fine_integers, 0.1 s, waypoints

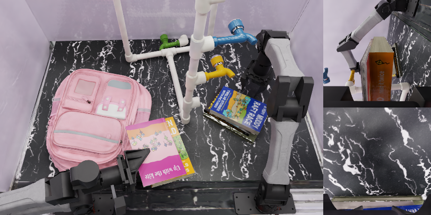R 415 -310 63, -4 1 -100, -58 -82 1, 51. L 112 85 198, 30 -94 -16, -6 15 -99, 30. Camera -175 17 953, 51 2 -86, 0 -100 -3
41536,-31044,6346,-29921,9544,582,5127,11191,8513,19760,-3597,22277,-18992,2988

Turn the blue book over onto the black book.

41437,-30967,6214,-29907,9720,560,5064,11193,8499,19816,-3643,22211,-19069,0
